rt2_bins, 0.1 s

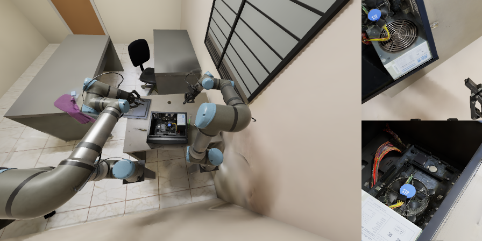R 498 -160 310, -22 63 -75, 90 43 9, 1. L 416 176 449, 8 -75 -65, 83 -31 47, 22. Camera -110 5 1075, 48 -12 -87, -13 -99 6

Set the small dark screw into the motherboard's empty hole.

0 127 132 130 134 131 127 254 129 125 127 123 132 132 192
